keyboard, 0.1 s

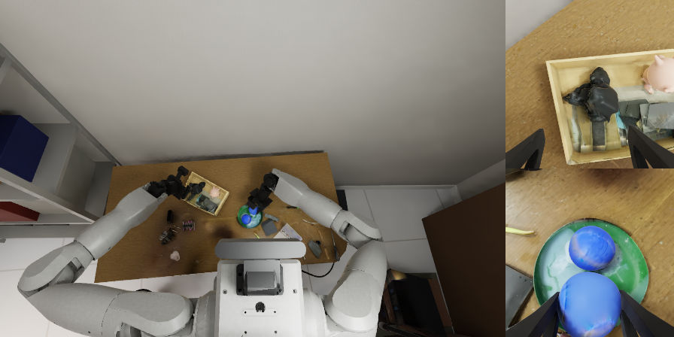R 19 1257 375, -39 81 -45, -76 0 65, 47. L -313 1180 470, 32 83 45, 81 0 -58, 69. Camera 1315, 1 90 43, 100 -1 0

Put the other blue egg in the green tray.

R> f5 x7
